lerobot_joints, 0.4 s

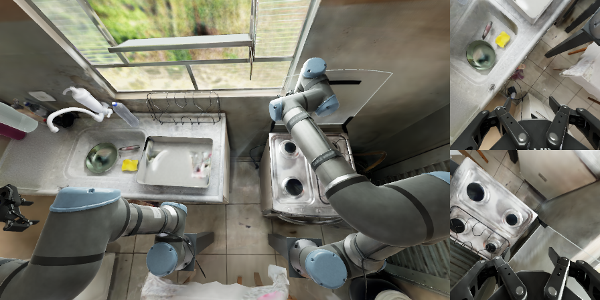R joints -74 -112 -85 -69 85 -113, 667 -274 287, 8 -7 -99, 79 62 2, 87. L joints -2 -96 -91 -83 90 138, 149 829 383, -1 0 -100, -77 -64 0, 88. Camera 145 -1 1083, 37 9 -93, 3 -100 -8
{"right_j1.pos": -74.2, "right_j2.pos": -112.1, "right_j3.pos": -85.3, "right_j4.pos": -69.5, "right_j5.pos": 84.6, "right_j6.pos": -112.6, "right_grip.pos": 99, "left_j1.pos": -1.8, "left_j2.pos": -96.2, "left_j3.pos": -90.5, "left_j4.pos": -83.4, "left_j5.pos": 90.1, "left_j6.pos": 138.0, "left_grip.pos": 100}

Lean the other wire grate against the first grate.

{"right_j1.pos": -91.0, "right_j2.pos": -116.3, "right_j3.pos": -89.1, "right_j4.pos": -67.6, "right_j5.pos": 93.7, "right_j6.pos": -117.1, "right_grip.pos": 100, "left_j1.pos": -1.8, "left_j2.pos": -96.2, "left_j3.pos": -90.5, "left_j4.pos": -83.4, "left_j5.pos": 90.1, "left_j6.pos": 138.0, "left_grip.pos": 100}
